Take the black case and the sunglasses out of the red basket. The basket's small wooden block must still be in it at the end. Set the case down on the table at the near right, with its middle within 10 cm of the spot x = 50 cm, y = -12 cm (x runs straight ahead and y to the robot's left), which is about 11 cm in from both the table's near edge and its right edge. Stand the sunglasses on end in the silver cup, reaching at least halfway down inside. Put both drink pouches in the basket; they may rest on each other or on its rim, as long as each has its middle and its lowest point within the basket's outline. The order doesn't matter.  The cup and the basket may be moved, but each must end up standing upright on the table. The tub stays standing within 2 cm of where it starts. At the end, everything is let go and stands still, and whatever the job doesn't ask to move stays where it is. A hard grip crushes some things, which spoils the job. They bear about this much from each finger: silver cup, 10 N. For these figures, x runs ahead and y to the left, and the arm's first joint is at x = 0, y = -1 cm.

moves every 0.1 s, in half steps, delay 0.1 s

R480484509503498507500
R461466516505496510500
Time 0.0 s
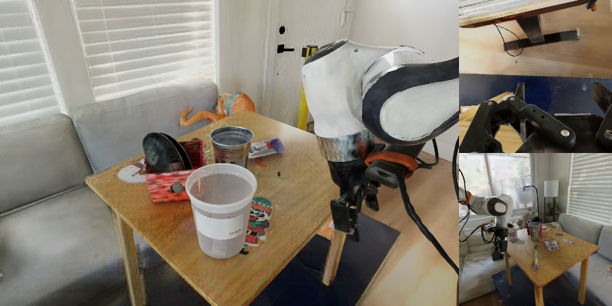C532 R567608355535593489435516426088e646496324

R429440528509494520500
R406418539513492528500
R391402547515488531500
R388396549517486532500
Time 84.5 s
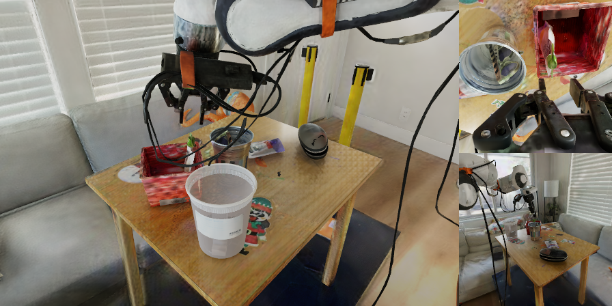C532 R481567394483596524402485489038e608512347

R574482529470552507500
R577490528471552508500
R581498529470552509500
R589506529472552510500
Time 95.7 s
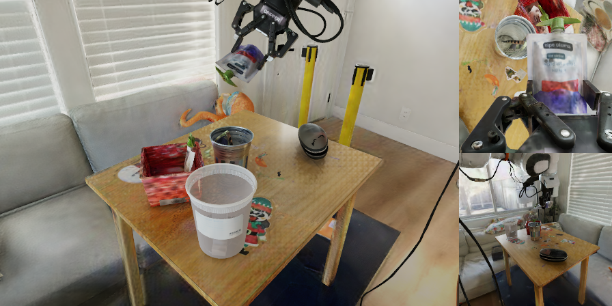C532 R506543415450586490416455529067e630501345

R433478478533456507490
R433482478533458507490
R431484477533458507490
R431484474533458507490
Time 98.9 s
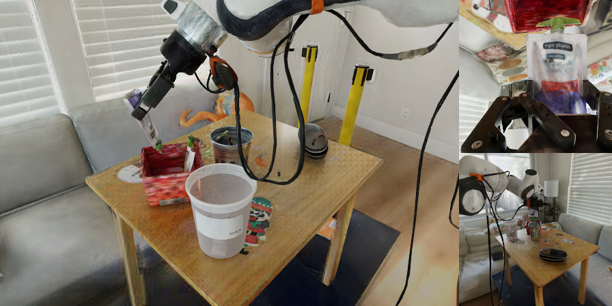C532 R454560384434574487515495401067e609514354

R502500504511488505490
R501496503507492504490
R501492503505496503490
R498488503
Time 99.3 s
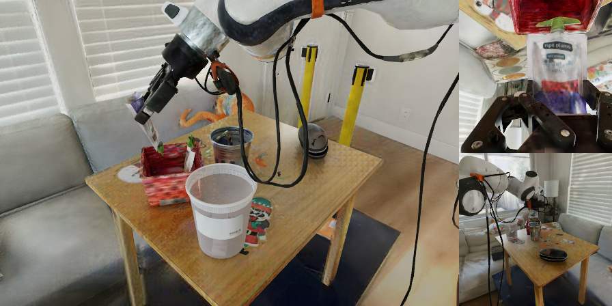C532 R454562384434574486519499402067e609514355

R498488503
R498486503
R498486503
R499488502
R499490502
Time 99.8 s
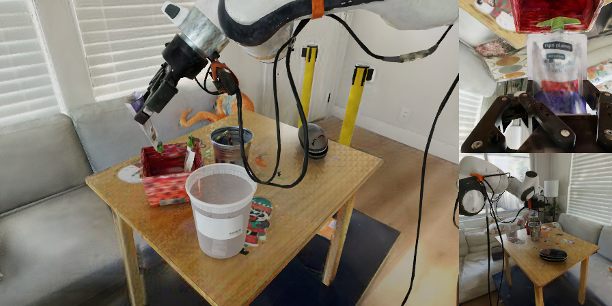C532 R454561385433573486520500402067e609514355

R501490503
R501492503
R502494501
hold
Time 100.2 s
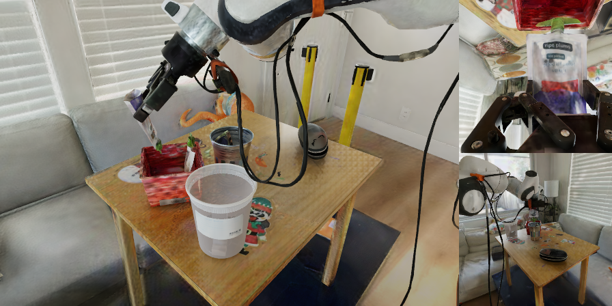C532 R453560385433573487520500402067e609514355

hold
hold
R503502499
R503504499
R503504499
R503504499
R503502499
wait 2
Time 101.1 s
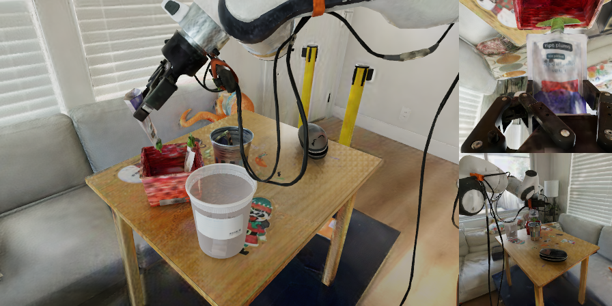C532 R454560385433573487520501402067e609514355

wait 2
R502524504501506498490
R504548505504510498490
R503572507507514497490
R501584506507516497490
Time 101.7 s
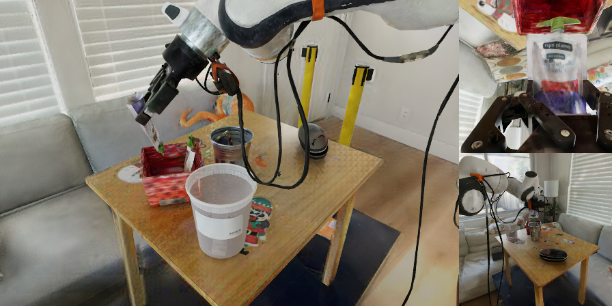C532 R455565385435575489518501402067e609514355

R497562501506514499490
R496554500503512502490
R494548501503512502490
R493538503502510504490
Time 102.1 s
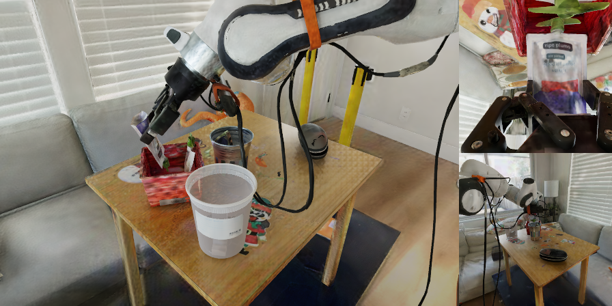C532 R455574385436576493514503401067e609514354

R493538503502508504490
R492536502502506504490
R490536501502506504490
R489532502501506503490
